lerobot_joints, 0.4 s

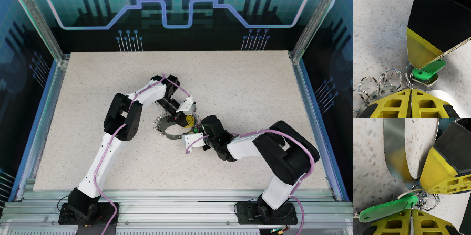R joints 38 98 32 23 10 -78, 325 -94 25, 67 30 -68, 64 23 73, 3. L joints -30 155 125 -66 59 84, 352 -58 17, -47 -71 -52, -88 45 17, 2. Camera -159 -2 953, 50 1 -86, 0 -100 -1
{"right_j1.pos": 37.5, "right_j2.pos": 98.5, "right_j3.pos": 32.1, "right_j4.pos": 23.2, "right_j5.pos": 10.3, "right_j6.pos": -78.5, "right_grip.pos": 3, "left_j1.pos": -29.6, "left_j2.pos": 154.5, "left_j3.pos": 125.5, "left_j4.pos": -65.8, "left_j5.pos": 58.9, "left_j6.pos": 84.0, "left_grip.pos": 3}

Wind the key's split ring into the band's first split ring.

{"right_j1.pos": 37.6, "right_j2.pos": 98.3, "right_j3.pos": 32.6, "right_j4.pos": 22.3, "right_j5.pos": 9.5, "right_j6.pos": -78.7, "right_grip.pos": 0, "left_j1.pos": -29.4, "left_j2.pos": 153.8, "left_j3.pos": 124.5, "left_j4.pos": -64.1, "left_j5.pos": 58.7, "left_j6.pos": 83.4, "left_grip.pos": 0}
